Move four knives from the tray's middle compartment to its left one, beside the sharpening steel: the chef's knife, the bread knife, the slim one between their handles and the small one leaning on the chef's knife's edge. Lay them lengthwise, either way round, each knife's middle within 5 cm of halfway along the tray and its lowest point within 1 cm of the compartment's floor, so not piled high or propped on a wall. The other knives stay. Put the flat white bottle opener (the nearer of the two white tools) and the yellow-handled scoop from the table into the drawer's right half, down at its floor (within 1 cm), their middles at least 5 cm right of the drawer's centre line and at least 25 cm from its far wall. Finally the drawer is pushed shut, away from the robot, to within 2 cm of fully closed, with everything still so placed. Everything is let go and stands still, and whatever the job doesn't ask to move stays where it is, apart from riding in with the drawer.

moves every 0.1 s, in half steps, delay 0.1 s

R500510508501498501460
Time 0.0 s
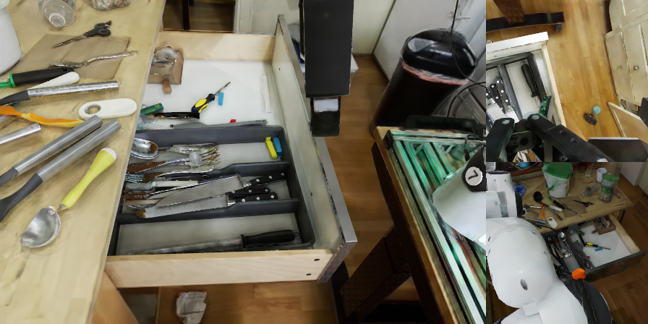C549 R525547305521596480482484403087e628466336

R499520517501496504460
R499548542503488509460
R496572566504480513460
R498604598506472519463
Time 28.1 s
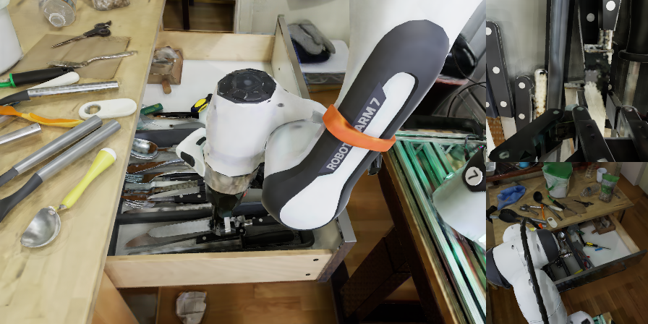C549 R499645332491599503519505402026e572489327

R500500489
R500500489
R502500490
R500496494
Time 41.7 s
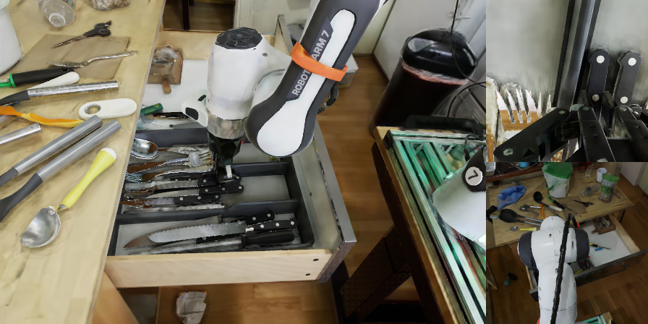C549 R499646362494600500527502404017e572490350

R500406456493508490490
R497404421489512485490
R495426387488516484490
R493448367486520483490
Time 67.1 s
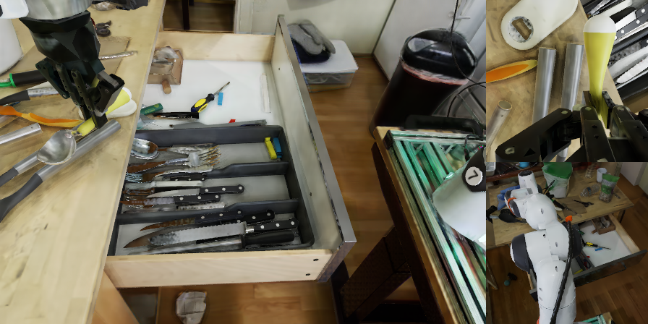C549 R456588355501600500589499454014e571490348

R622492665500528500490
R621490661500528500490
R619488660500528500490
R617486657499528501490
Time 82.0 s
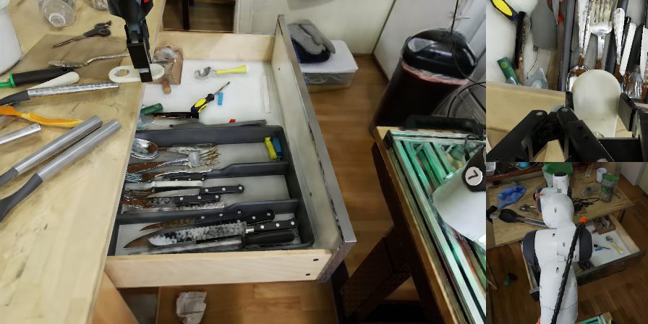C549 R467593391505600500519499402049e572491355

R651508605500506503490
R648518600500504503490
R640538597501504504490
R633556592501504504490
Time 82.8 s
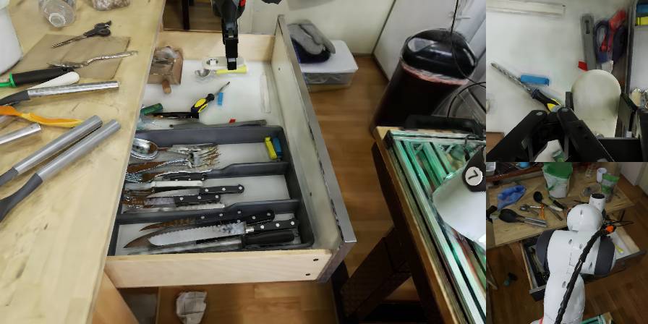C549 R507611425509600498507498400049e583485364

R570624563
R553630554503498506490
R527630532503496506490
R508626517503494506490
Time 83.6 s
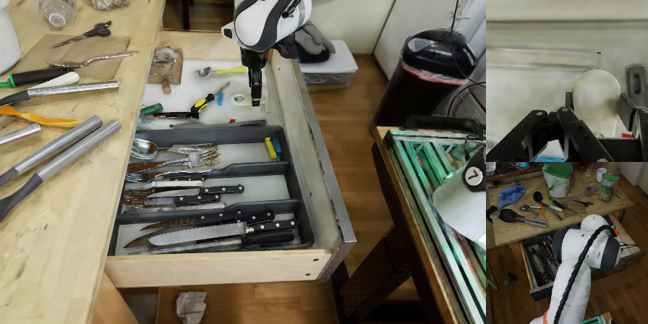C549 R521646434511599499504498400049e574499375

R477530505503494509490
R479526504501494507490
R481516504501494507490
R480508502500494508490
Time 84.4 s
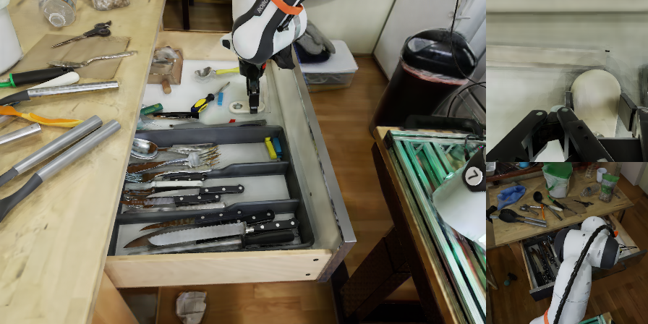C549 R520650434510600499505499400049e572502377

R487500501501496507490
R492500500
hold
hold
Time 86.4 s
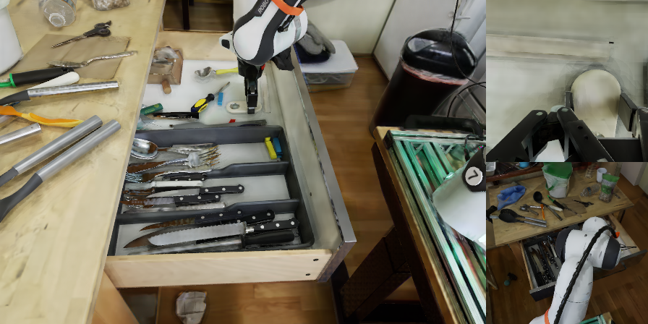C549 R518651435507600500506499400049e573502378

R501498499500500500512
R501498499499500499512
R501500499499500499506
hold
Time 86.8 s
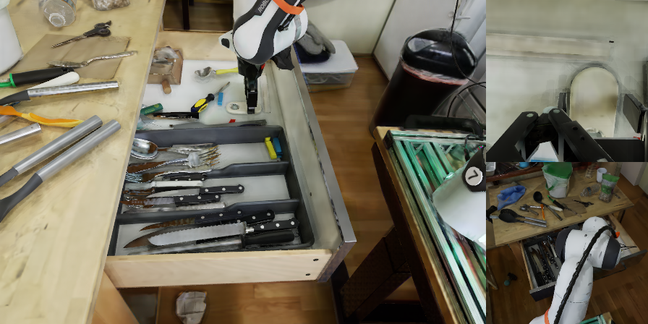C549 R518650435507600500506499400061e573502377

hold
hold
hold
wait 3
R499488501
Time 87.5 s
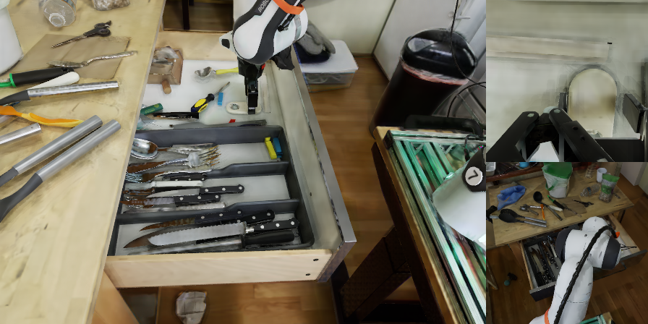C549 R519650434507600499506499400060e573502377

R499476501
R499442501501500501460
R499410501501500501460
R503368500501498504460
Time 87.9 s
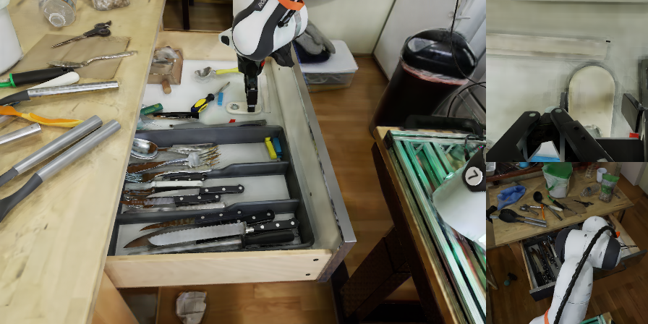C549 R517646435507600499506499400049e575498376

R507336499501498507460
R513316496500498508461
R520308492501500510470
R552326479500500511479
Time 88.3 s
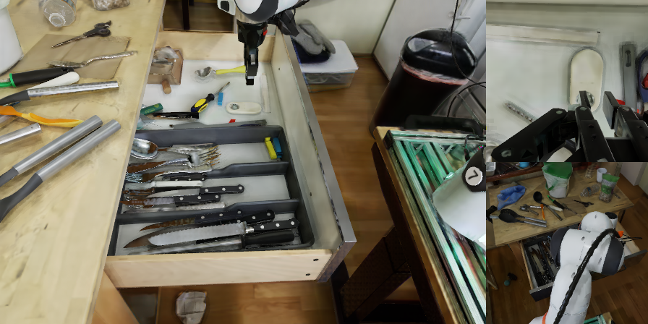C549 R516621435503600499507499400012e585487370

R583346466500500511488
R629400448500500511500
R661442435501500513500
R679478425501500513500
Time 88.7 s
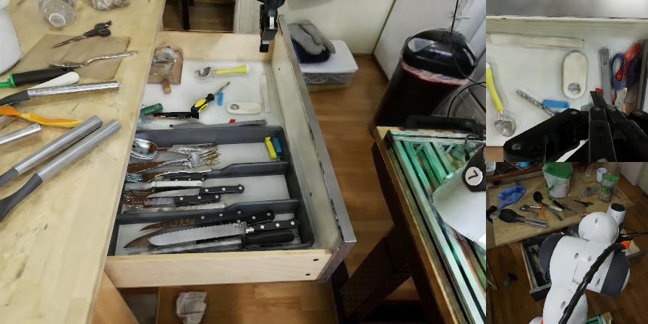C549 R532601429497600497507498400000e604473359

R684494424501500516500
R677512425502500517500
R668524428504500519500
R626564445506500519500
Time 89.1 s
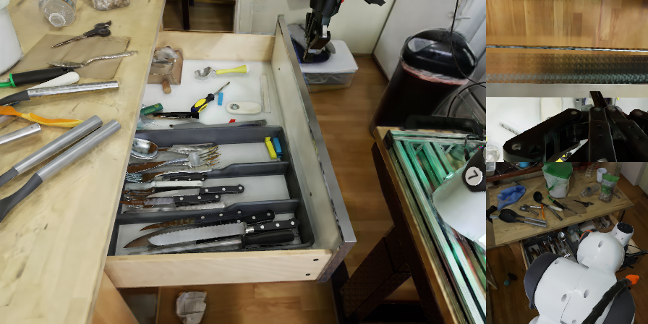C549 R558604419491599495507496400000e619468351

R588600459508500517500
R545630480508500514500
R517648498507498510500
R504652516507498504500
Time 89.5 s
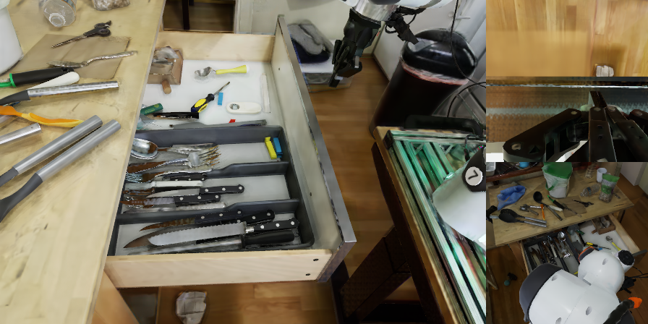C549 R565619411479598495507496400000e617469352

R502654528508498500500e325568606
R500632535507496496500e350568597
R499610534507496493500e381564587
R500576535507498493500
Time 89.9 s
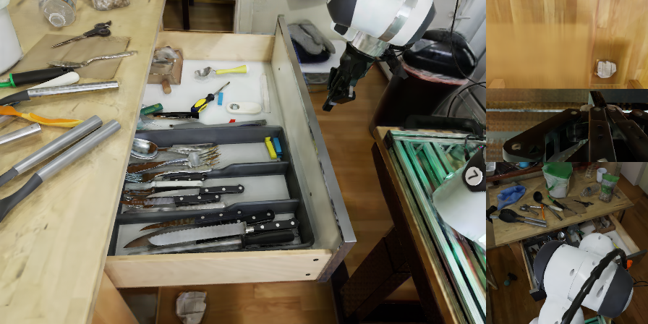C549 R565634411477597495508497400000e604473360

R500546535506500495500
R500522533507500496500
R502510531507500496500
R502506526506500497500
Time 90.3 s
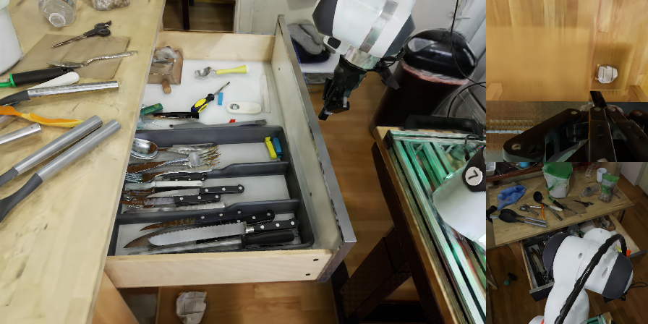C549 R565638412478597496508497400000e597477365

R505508523506500497500
R505508520
R504510513
R503508506
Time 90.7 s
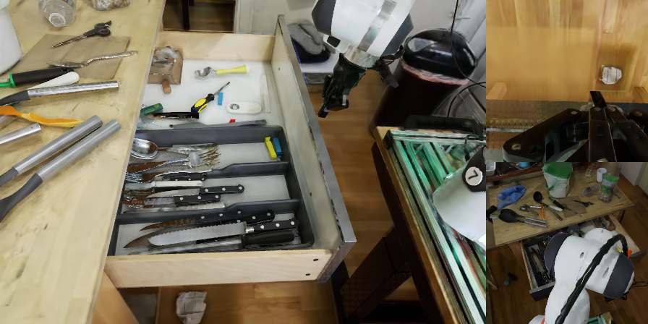C549 R565639415479598498508499400000e597478366

R501506501
hold
hold
hold
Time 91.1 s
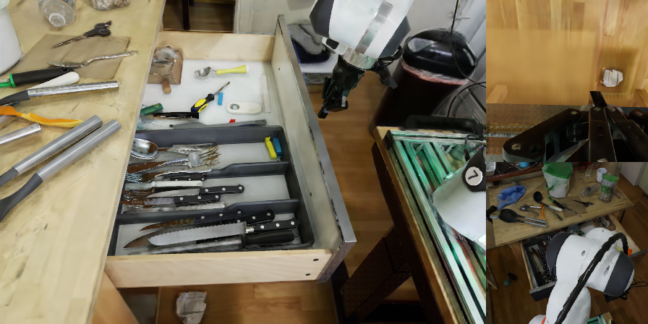C549 R565640415479598498508499400000e596478367

R500496500
R500496500
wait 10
R493496498
R489498497
R477498496
R468500495
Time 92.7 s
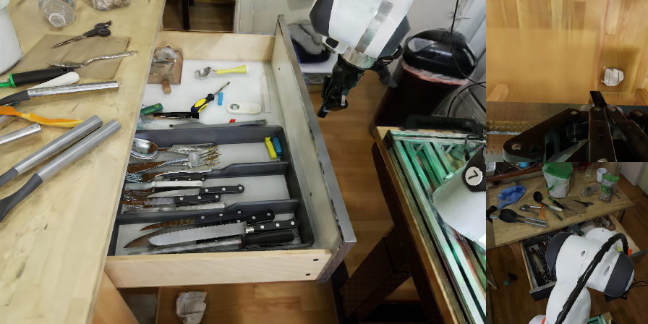C549 R564639416478598498509500400000e596478366

R458500493
R454502489
R449506487
R448508488497502500500
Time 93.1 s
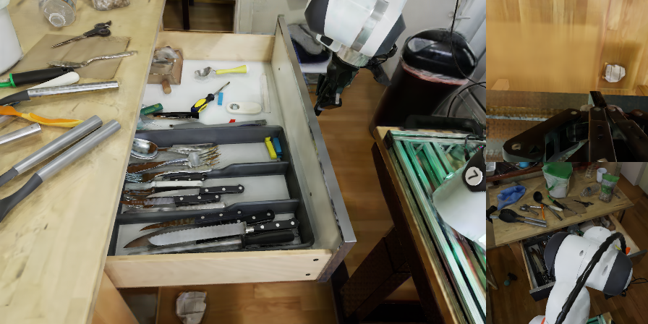C549 R559638415477597499509501400000e595478366

R437510488497502503500
R417510487497502506500
R386510486497502508500
R359510484495502513500
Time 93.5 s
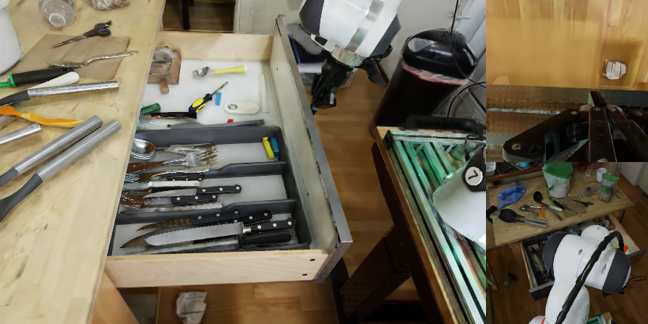C549 R555638415476597499509501400000e594479365

R339510483495502513500
R328510483495502515500
R325510483495502515500
R328510483495504515500
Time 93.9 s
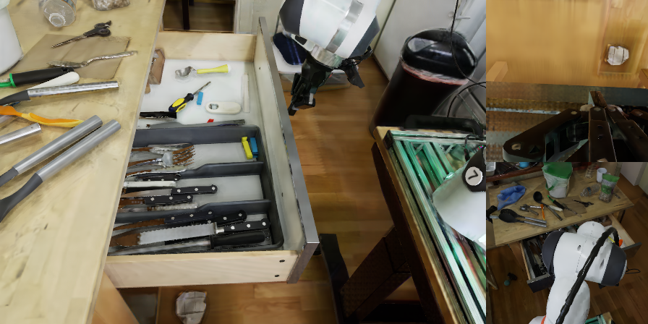C549 R538638414471596498510501400000e589482366

R332510482495504515500
R338512482495504515500
R342512483495504515500
R343514485495504515500
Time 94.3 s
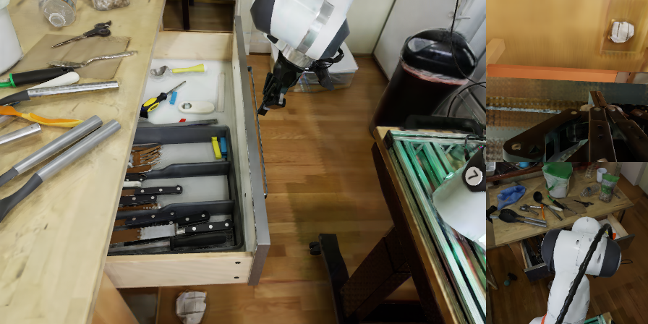C549 R519637412464593498510501400000e583486366

R343514485495504515500
R342514483495504515500
R341514485495504515500
R339514483495504515500
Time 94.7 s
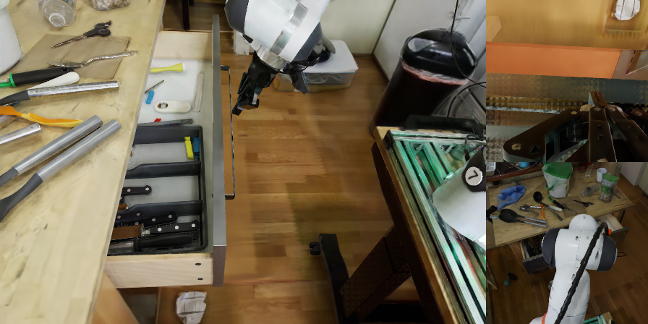C549 R500637411457590497510501400000e577491367

R338514485495504515500
R338514485495504515500
R339514483495504515500
R342514483497504514500
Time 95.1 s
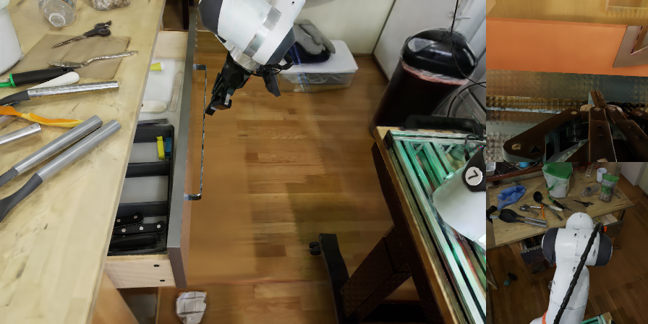C549 R482637410451587496510501400000e571497368

R356514484495504513500
R369514486497504511500
R393514488497502508500
R410516489497502506500
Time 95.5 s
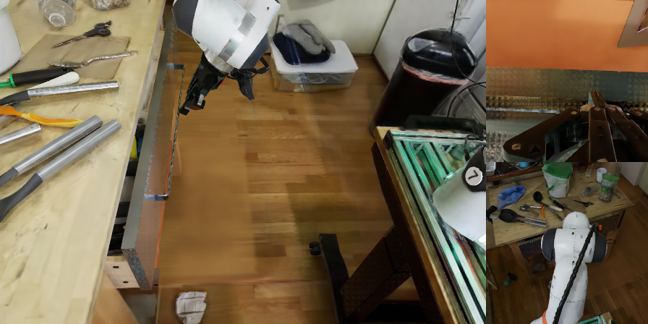C549 R469637409447585496509501400000e567502367

R428516491
R438518489
R444518490
R445518491
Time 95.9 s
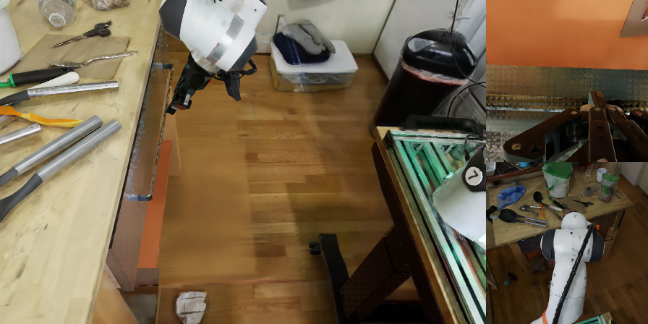C549 R462636408446584496508501400000e564505367

R448518491
R451518491
R456518491
R463518493
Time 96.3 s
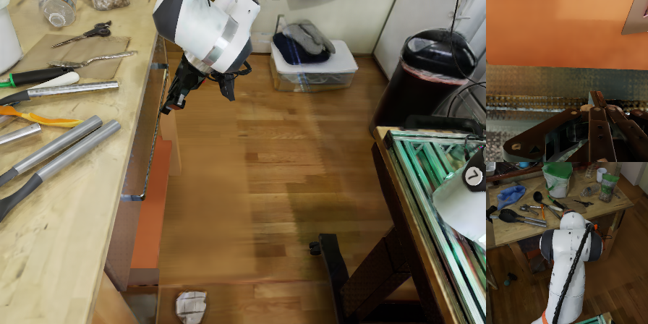C549 R459636408446584496508501400000e563507366

R468518492
R472518493
R473518492
R473520492
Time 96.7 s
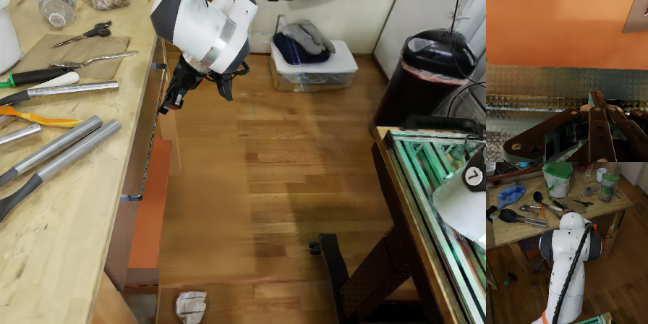C549 R459637408446584496508501400000e562508366

R475518491
R480516491
R486514491
R489508491
